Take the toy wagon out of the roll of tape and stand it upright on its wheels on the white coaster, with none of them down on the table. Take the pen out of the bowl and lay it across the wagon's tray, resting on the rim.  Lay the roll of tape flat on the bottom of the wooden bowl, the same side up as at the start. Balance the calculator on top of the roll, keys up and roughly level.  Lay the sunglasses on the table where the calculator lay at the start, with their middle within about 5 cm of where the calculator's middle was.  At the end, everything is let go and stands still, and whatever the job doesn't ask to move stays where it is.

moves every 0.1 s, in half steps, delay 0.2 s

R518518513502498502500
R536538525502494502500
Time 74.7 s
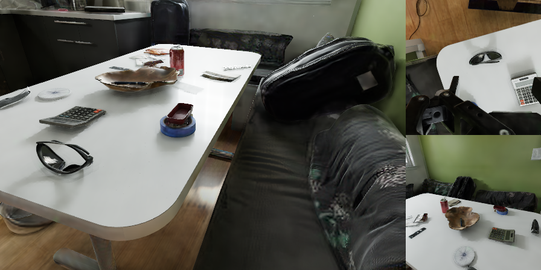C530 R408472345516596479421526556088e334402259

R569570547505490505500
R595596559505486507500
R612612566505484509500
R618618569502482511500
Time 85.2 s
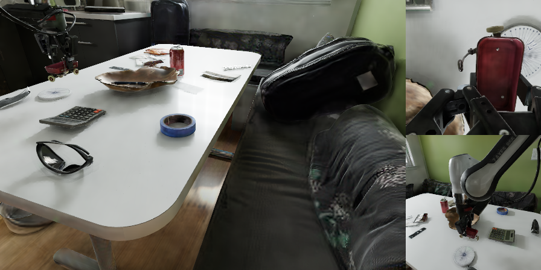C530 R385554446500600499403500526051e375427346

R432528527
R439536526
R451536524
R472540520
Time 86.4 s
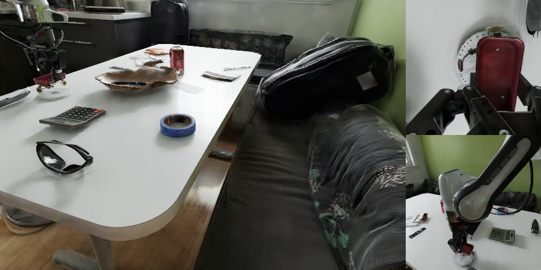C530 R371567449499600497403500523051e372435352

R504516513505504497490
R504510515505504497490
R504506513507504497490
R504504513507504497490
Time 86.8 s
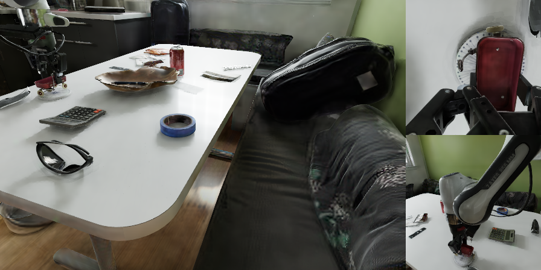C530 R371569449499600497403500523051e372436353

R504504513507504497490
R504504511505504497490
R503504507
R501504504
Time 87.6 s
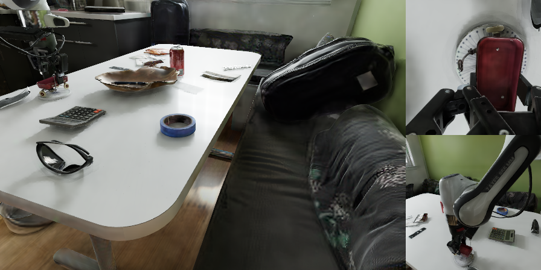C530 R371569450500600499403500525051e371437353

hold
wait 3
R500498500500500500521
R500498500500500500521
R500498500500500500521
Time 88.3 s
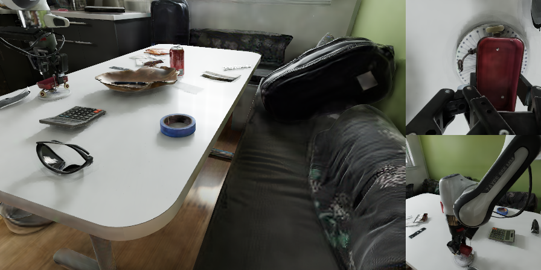C530 R371569450500600499403500525051e371437353

R500498500500500500515
R498500498500500500506
hold
hold
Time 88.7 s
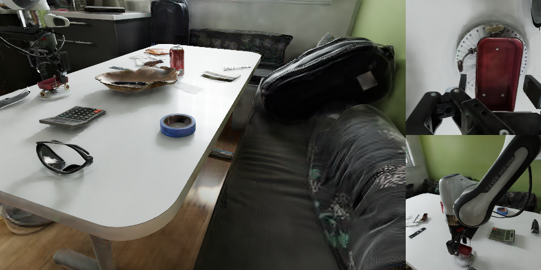C530 R372569451500600499403500525072e371437353

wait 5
R498492498
R500486498
R500460498
R500436498
R511408498500504500500
R519390493500508502500
R559410498502526502493
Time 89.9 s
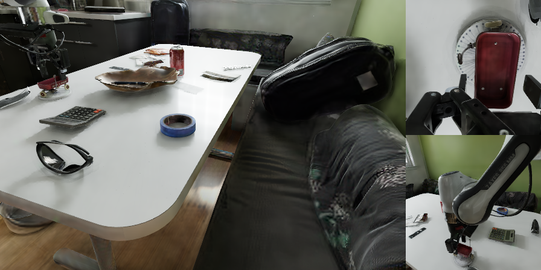C530 R372564453501600501403501525072e371434352

R595438500505542505493
R629474506507556505489
R650500514509564506494
R654510527513570506489
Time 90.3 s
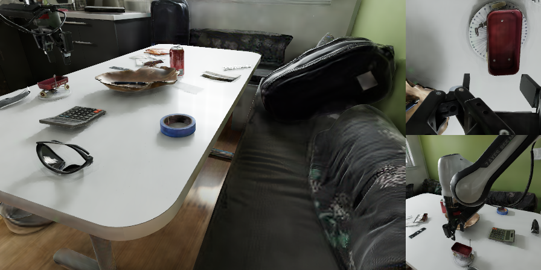C530 R384553455502600505409500541063e373430349

R651514542517570507494
R649520552519570507487
R649522556519570507493
R652524559519572507488
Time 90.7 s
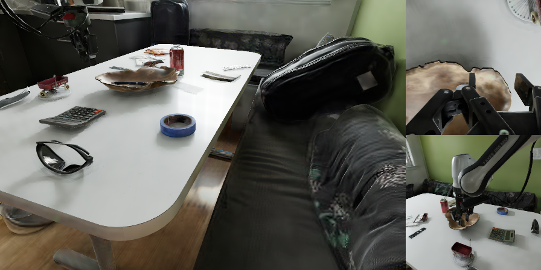C530 R409553457504599511429495571052e380433349

R654524561519572505494
R607522551515550505500
R556518540510528504500
R515514531505512505500
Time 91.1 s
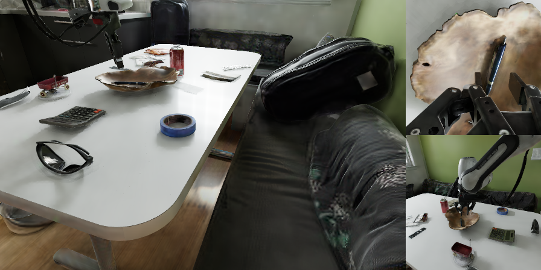C530 R432555462509598517458488590040e385440351

R498508524503506505500
R495506517503502505500
R498506512
R499506508
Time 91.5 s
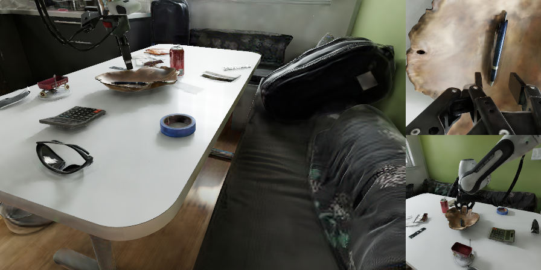C530 R434556465509598519462486592040e386445353

R501506504
hold
hold
R501500496
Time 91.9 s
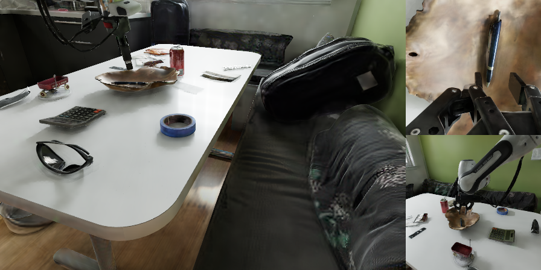C530 R434557467508598520464485592040e387446353

R501498494
R501498494
R501498494
R501498496
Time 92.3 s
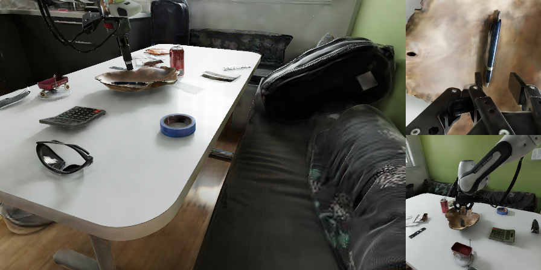C530 R434557467508598520463485591040e387446354

R499496496
R498496498
R498498498
R487522506495502503488
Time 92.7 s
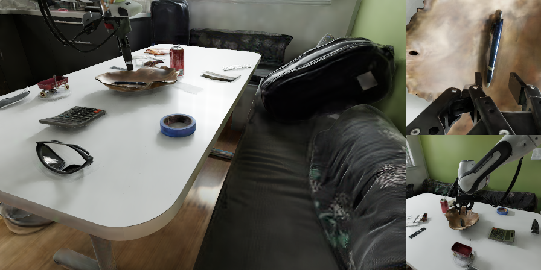C530 R434557466508598519462485591040e387446354

R476544512491504505488
R472558522491504505492
R476552524495506503500
R487554526498506502500
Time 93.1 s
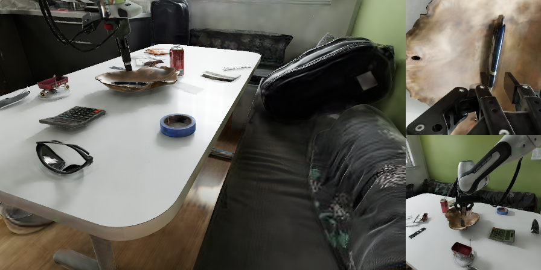C530 R432560466506599515462488592027e387449354

R496548522500506500500
R503544519502506500500
R503538517502506500500
R503532517502506500500
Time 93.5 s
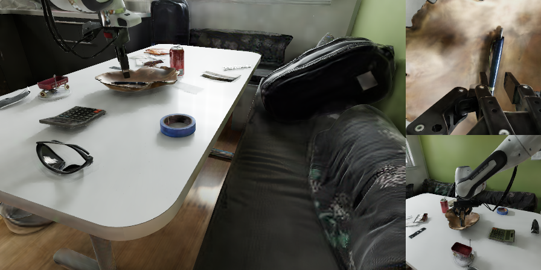C530 R430567467505599514462489592028e386455357

R504528515502506498500
R504528515502506500500
R502528513502506500500
R502528513502506500500
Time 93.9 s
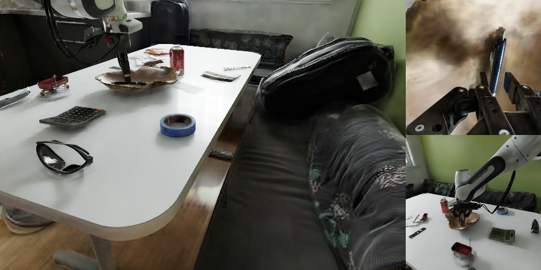C530 R430571468505599514462489592028e387459358

R502522511502506500500
R503516509502506500500
R503510509502508500500
R503506507502508500500
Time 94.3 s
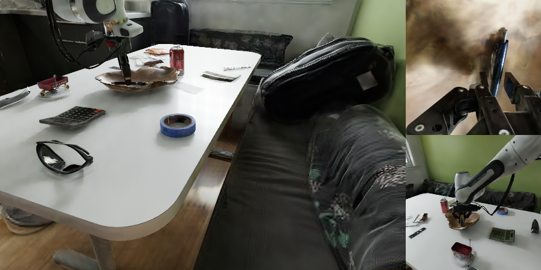C530 R430573469505599514462489592028e387461358

R501506506502506500500
R501506506502506500500
R501508504
R499506504
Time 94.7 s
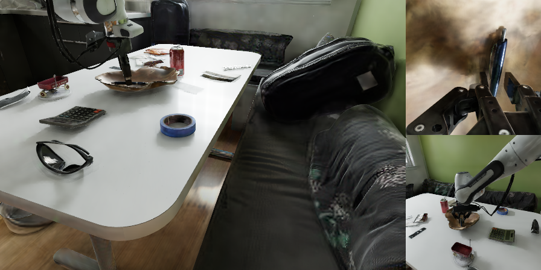C530 R430573469505599514463489592028e387462358

R499504504
hold
hold
hold
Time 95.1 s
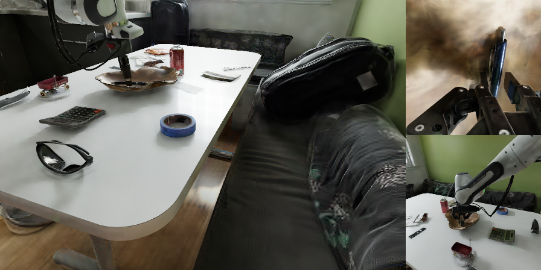C530 R430574470505599514465488593028e387463358

hold
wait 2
R502500498498500498472
R502500498498500498472
R502494498500500498475
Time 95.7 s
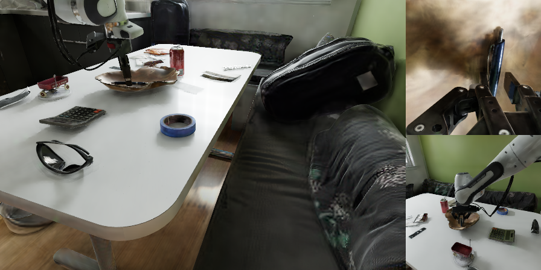C530 R430574470505599514465488593019e387463358

R500486498500500498485
R499462494500500500490
R498440489500500500490
R483412481498504500490
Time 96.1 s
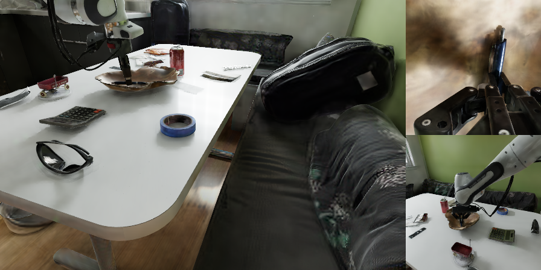C530 R430574470505599515465488593010e387462358

R467392468496508499490
R421404450492520501490
R381422435487530502490
R351444421484538501490
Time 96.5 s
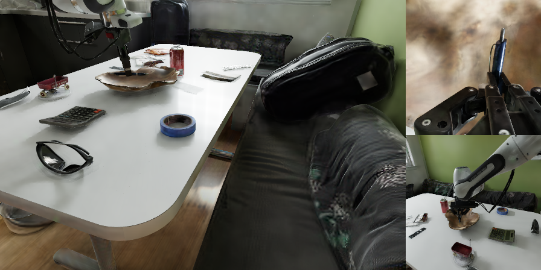C530 R428562472506598517468486594010e384455357

R341458411484544501490
R341462407484546499490
R350462405484548499490
R356458406484550499490
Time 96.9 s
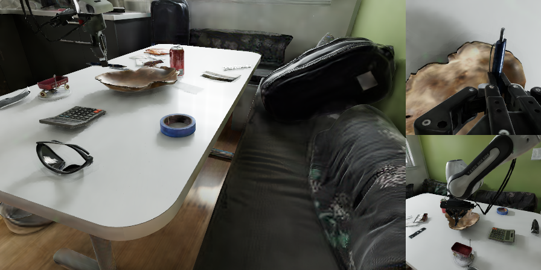C530 R404557467507599511487490599010e373442355

R360456409484550499490
R373466415486546500490
R386476421486542500490
R428512435490530500490
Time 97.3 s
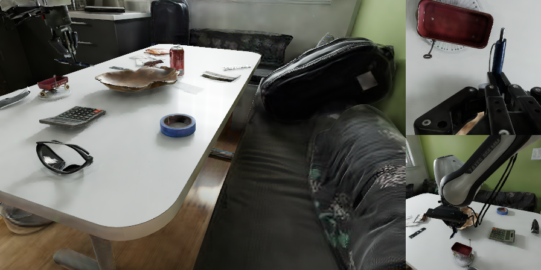C530 R380553460508600503511496599010e362435352

R465542447492520499490
R495554459494512499490
R511554473496508499490
R512544488
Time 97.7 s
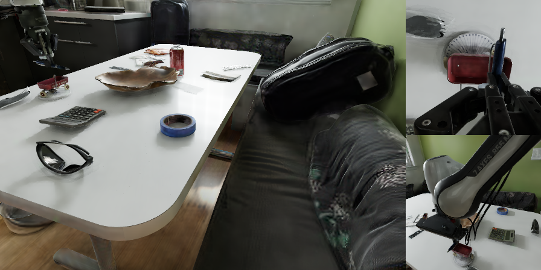C530 R369559452508600497523501597010e356433352

R509532493
R504520499
R504510501
R504504503
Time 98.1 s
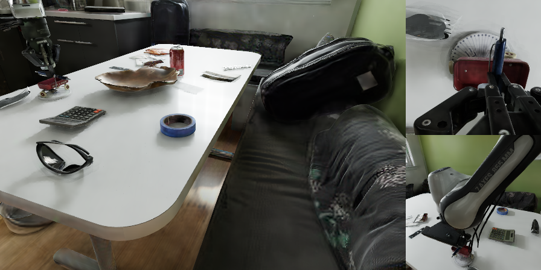C530 R370564451509600496523502597010e356435353

hold
hold
R504498503
hold
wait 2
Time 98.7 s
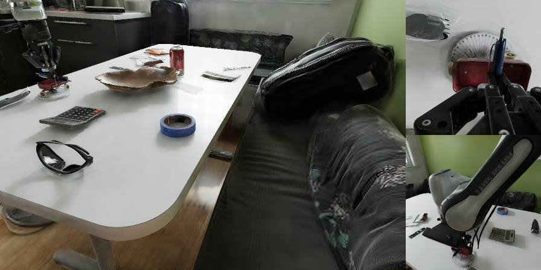C530 R371565451509600497524501597010e356436353

hold
R496500497
R496500497
hold
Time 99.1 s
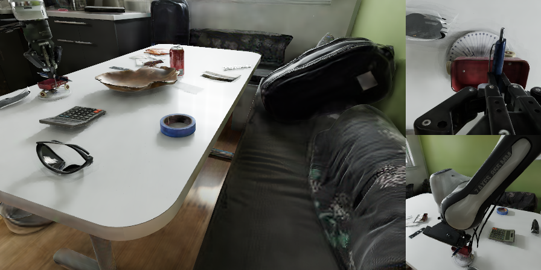C530 R371564451508600497525501597010e356436353

hold
hold
hold
hold
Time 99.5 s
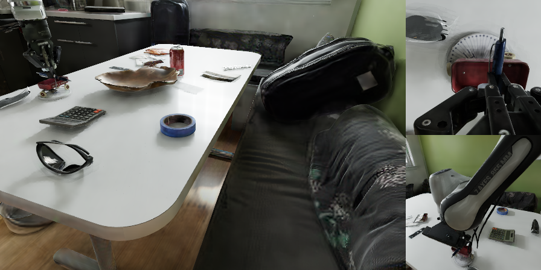C530 R371564451509600497525501597010e356436353

hold
hold
hold
hold
R500498500500500500522
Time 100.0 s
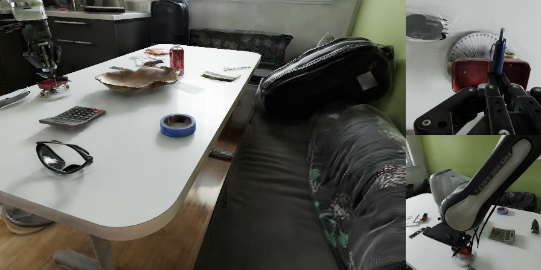C530 R371565451509600497525501597010e356436353

R500498500500500500522
R500498500500500500521
R500498500500500500512
hold
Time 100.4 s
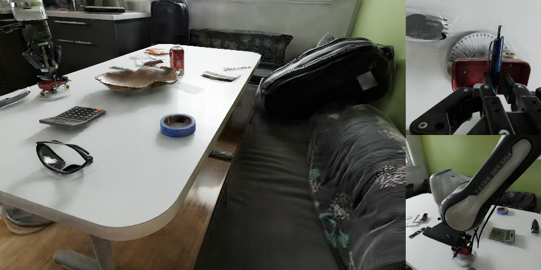C530 R371565451509600497525501597028e356436353

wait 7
R500492500
R500484500
R500460500
R498438498
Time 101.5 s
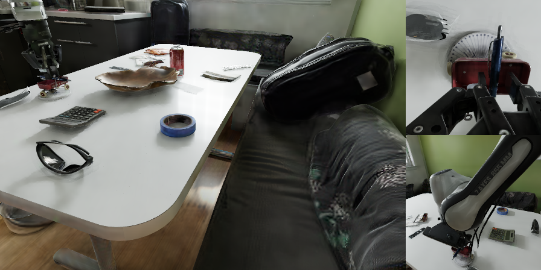C530 R371564451509600497525500597031e356435353

R517422485498494500500
R534416469496490499500
R577442444494480497500
R611470424494470497500
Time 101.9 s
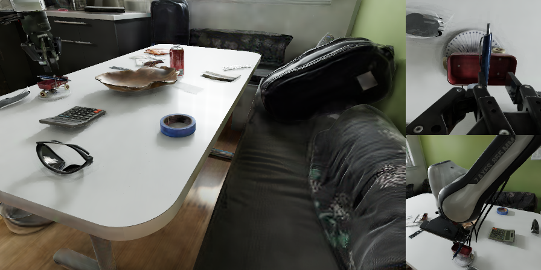C530 R372556453508600500523498597031e357431350

R637496410495464495508
R650510408497460495508
R648514410499458496506
R641512413501456496500
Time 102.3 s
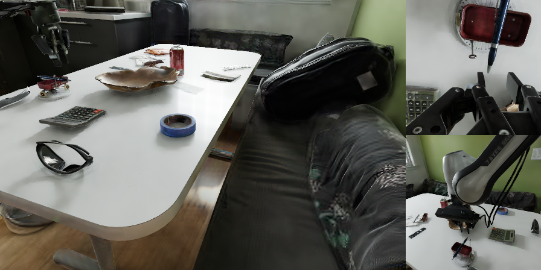C530 R391553444510600500507499600040e363425346

R634510416501456496500
R630508419501456496500
R629506423500456498500
R629506425500454498500
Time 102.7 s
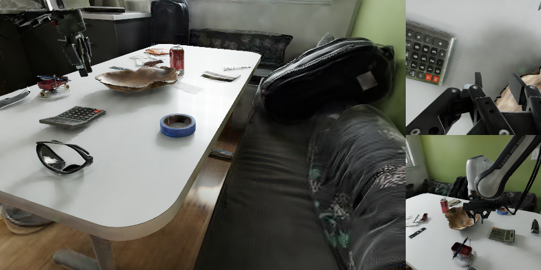C530 R415556431512599502487499599040e372422342

R630506427500454498500
R632508430500454498500
R632508432501456496500
R631510434501456496500
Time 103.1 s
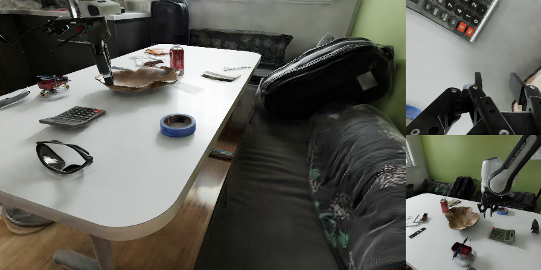C530 R437558419512599505465500594040e383421338

R633512436503454496500
R635516438502454498500
R638522441502454498500
R641526445500456498500
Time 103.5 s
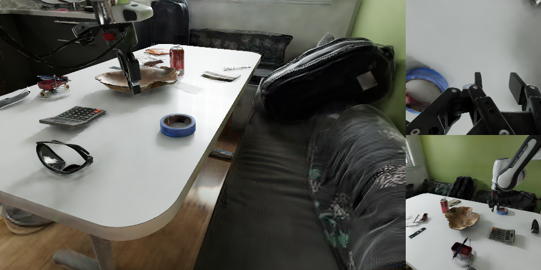C530 R458559407512599508446500584040e394421332

R600522473502468498500
R559518500502482498500
R521514522502490498500
R503510531502494500500
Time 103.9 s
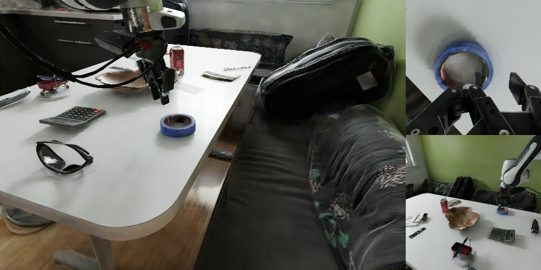C530 R476560396511599509433501574040e403423328

R501508529
R506508521
R510508512
R510508504
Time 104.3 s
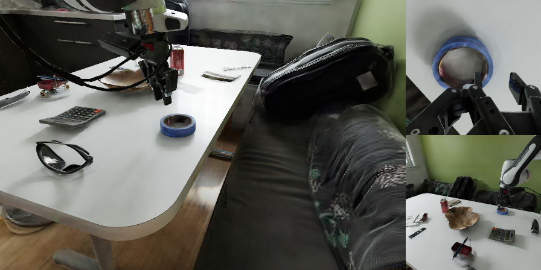C530 R475561400511599511431500572040e404424328

R506504499
R502502498
hold
R496496499
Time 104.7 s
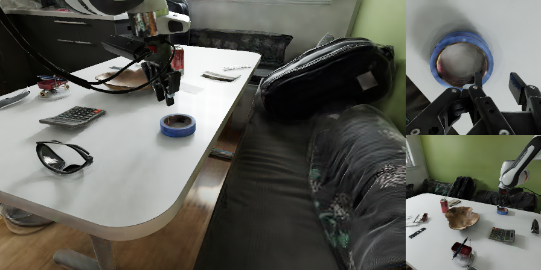C530 R477562400511599511431500572040e406426328

R496496499
R496498497
R497498495
R497498495
